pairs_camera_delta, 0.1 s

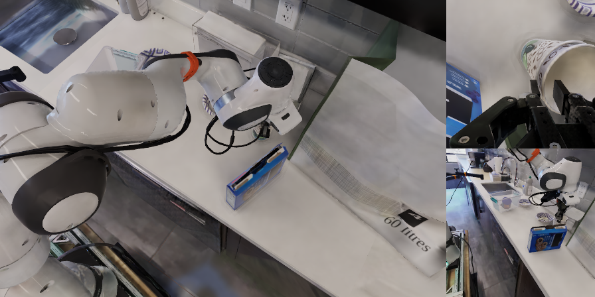R 127 -78 950, 8 21 97, 17 -97 20, 24. Camera 949, 1 -45 -89

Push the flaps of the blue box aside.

position x=-3 y=+0 z=-4 rotation rx=+0.4 ry=+0.1 rz=-0.1 grip=+1
